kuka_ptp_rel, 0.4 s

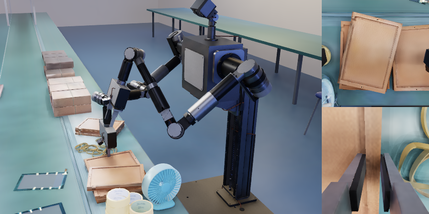R joints 155 -114 -112 -33 5 103 27, 612 -6 42, 0 -11 -99, 6 -99 11, 11. L joints -141 -94 128 -103 -20 129 -48, 645 222 317, 34 0 -94, -1 -100 0, 82. Torso joints 531. Base. Head 0 49. Camera 933 1630 894, -32 -88 -34, -94 35 0

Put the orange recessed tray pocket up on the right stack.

R: PTP_REL {A1 -1.28, A2 4.79, A3 -1.57, A4 -14.51, A5 -2.44, A6 14.31, A7 0.06}
R: GRIP(0.0)
SET_base({forward 0.0, left 0.2, turn_left 0.19})
